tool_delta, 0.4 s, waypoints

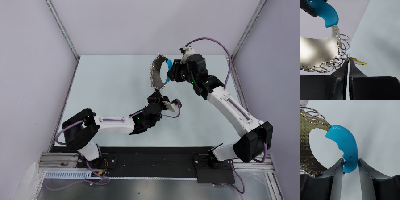R 98 661 557, -47 41 78, 88 31 37, 27. L 33 737 496, 39 9 92, 42 87 -26, 2. Camera 952, -1 85 52, 100 1 0

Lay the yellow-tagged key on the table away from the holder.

R525490494540524489473 L508473486503514528498
